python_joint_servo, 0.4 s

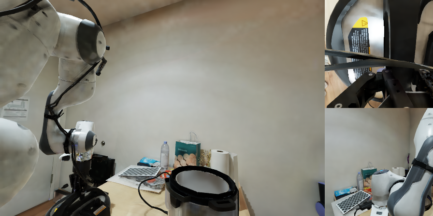R joints 16 22 16 -134 -12 155 -136, 427 281 103, 0 0 -100, -2 -100 0, 30. Camera -28 -304 484, 92 38 7, 38 -93 4
arm.servo_j([0.283, 0.375, 0.279, -2.346, -0.206, 2.714, -2.374])
arm.gripper.move(0.030)

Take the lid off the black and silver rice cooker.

arm.servo_j([0.318, 0.448, 0.251, -2.311, -0.234, 2.752, -2.344])
arm.gripper.move(0.000)
